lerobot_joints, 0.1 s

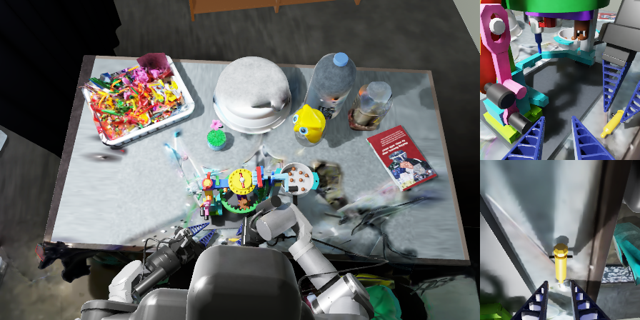R joints -29 -19 35 -84 -43 73 37, 314 -16 34, 0 34 -94, -100 2 0, 24. L joints 3 27 -30 -76 -24 -30 55, 335 81 77, 69 -69 -21, -71 -71 0, 29. Camera 39 -12 1326, 40 0 -91, 5 -100 2
{"right_j1.pos": -29.1, "right_j2.pos": -18.9, "right_j3.pos": 34.8, "right_j4.pos": -83.7, "right_j5.pos": -43.4, "right_j6.pos": 72.9, "right_j7.pos": 37.2, "right_grip.pos": 23, "left_j1.pos": 3.1, "left_j2.pos": 27.1, "left_j3.pos": -29.9, "left_j4.pos": -76.3, "left_j5.pos": -23.7, "left_j6.pos": -30.0, "left_j7.pos": 55.1, "left_grip.pos": 28}

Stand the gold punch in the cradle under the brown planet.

{"right_j1.pos": -29.4, "right_j2.pos": -17.1, "right_j3.pos": 35.6, "right_j4.pos": -79.5, "right_j5.pos": -42.8, "right_j6.pos": 70.3, "right_j7.pos": 35.8, "right_grip.pos": 22, "left_j1.pos": 3.1, "left_j2.pos": 27.1, "left_j3.pos": -29.9, "left_j4.pos": -76.3, "left_j5.pos": -23.7, "left_j6.pos": -30.0, "left_j7.pos": 55.1, "left_grip.pos": 29}
